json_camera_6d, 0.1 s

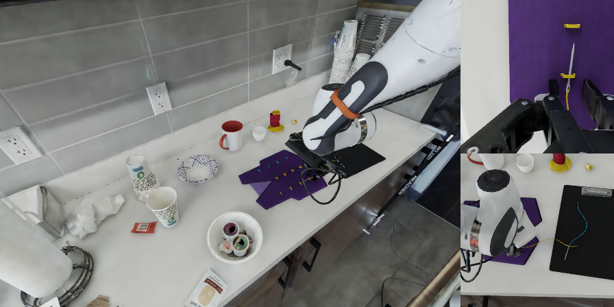R 302 80 819, 7 76 65, -48 -55 69, 28. Camera 631, -6 -76 -65
{"arm": {"position": [0.302, 0.080, 0.819], "rotation": [-0.877, 0.356, -0.323, -0.476, -0.550, 0.687], "gripper": 0.028}}

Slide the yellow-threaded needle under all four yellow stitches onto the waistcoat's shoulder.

{"arm": {"position": [0.291, 0.084, 0.812], "rotation": [-0.878, 0.353, -0.324, -0.475, -0.551, 0.687], "gripper": 0.028}}
